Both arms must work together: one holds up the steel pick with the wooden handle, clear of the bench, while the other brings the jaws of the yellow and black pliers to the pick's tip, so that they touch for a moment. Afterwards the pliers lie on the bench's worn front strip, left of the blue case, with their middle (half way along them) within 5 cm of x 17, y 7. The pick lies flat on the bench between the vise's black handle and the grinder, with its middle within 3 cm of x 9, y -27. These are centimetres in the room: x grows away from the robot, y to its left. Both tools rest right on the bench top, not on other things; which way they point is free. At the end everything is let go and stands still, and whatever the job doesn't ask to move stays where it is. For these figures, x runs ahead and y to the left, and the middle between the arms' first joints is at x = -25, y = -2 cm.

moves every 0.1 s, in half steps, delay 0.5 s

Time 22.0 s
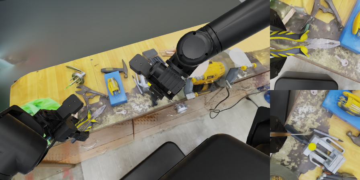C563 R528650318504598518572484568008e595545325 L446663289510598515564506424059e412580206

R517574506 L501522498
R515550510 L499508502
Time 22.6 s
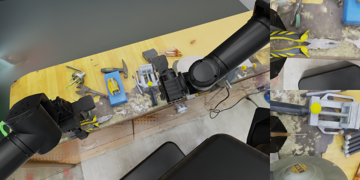C563 R539666324511597523595483526008e599558329 L445673291504600502537500407059e415578217

R504504502
R504504502
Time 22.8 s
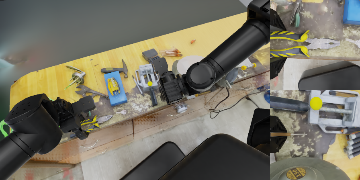C563 R540671324511597523595483526008e598560330 L445674291504600502538500407059e415578217

R504502502
hold
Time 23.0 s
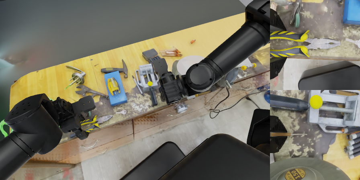C563 R540671324512597523595482526008e598561330 L445674291504600502538500407059e415578217

hold
hold
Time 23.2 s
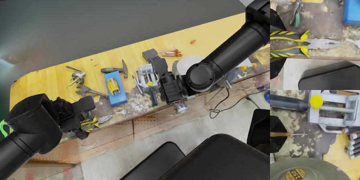C563 R540672324512597523595482526008e599562330 L445674291504600502538500407059e415578217

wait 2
R500500500500500500514 L500498500500500500514
R500500500500500500511 L500498500500500500511
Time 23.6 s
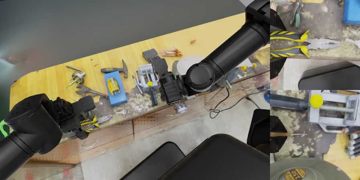C563 R541672324512597522595482526008e599562330 L445674291504600502538500407059e415578217

R496476494500500500510 L501476498498500499512
R494454488500500500505 L500456496498500499506
R484424482 L497424501502500501506
R482404478 L498404499
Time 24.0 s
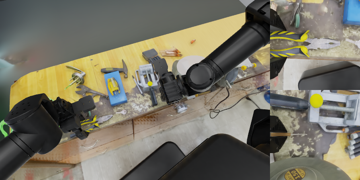C563 R541672324512597522595482526009e599562330 L445673291504600502538501407059e415578217

R479414483e520484490 L498414504
R481434489e515492492 L496436503
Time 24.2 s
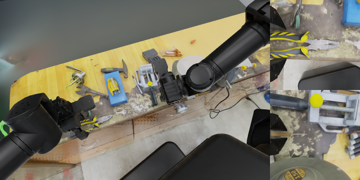C563 R541671324513597522595482526017e599561330 L445672291504600502538500407068e415577217

R490468489 L496470498e498498495
R495490497 L498492499e497508496
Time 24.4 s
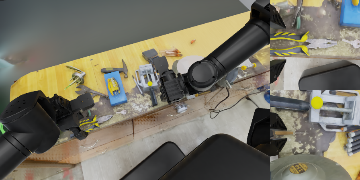C563 R541666323513597522595481525019e601559329 L445667291505600502537500407072e415575216

L503504495
L500502496
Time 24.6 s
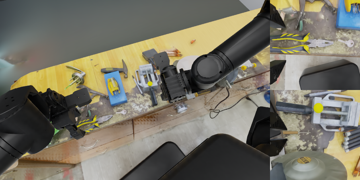C563 R540656321513597522595481525020e603557328 L445657291504600502537500407074e415570214

L499502497
L499502497
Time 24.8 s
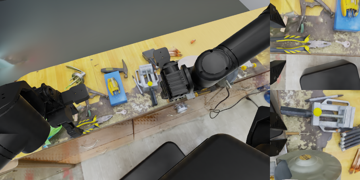C563 R538651320513597522595482525020e604556327 L445651291504600503537501407074e415568214

L499502497
hold
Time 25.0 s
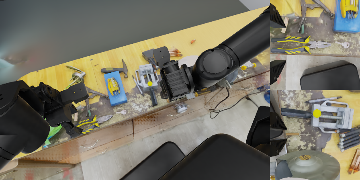C563 R538650320512597522595482526020e604556327 L445651291504600503537501407075e415569213

hold
hold
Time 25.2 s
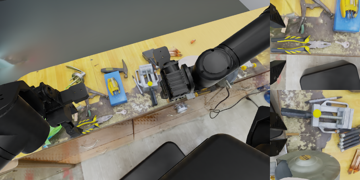C563 R538650320512597522595482526020e604556327 L445651291504600503537501407075e415569213

hold
hold
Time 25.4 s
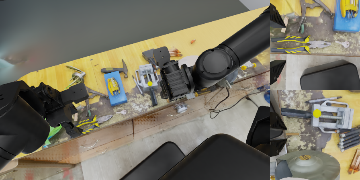C563 R538650320512597522595482526020e604556327 L445651291504600503537501407075e415569213

hold
hold
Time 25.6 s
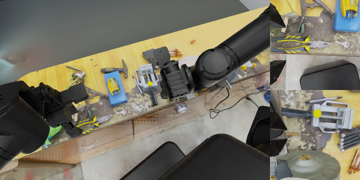C563 R538650319512597522595482526020e604556327 L445651291504600503537501407075e415569213

hold
hold
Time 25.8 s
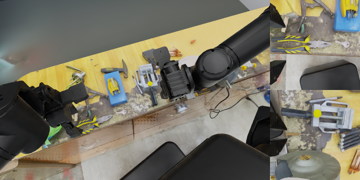C563 R538650319512597522595482526020e604556327 L445651291504600503537501407075e415569213

hold
hold
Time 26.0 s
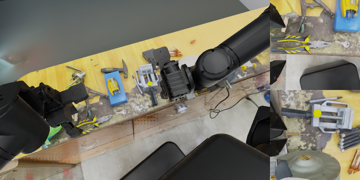C563 R538650319512597522595482526020e604556327 L445651291504600503537501407075e415569213

hold
hold
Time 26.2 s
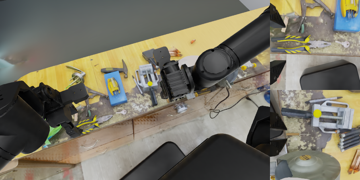C563 R538650319512597522595482526020e604556327 L445651291504600503537501407075e415569213

done
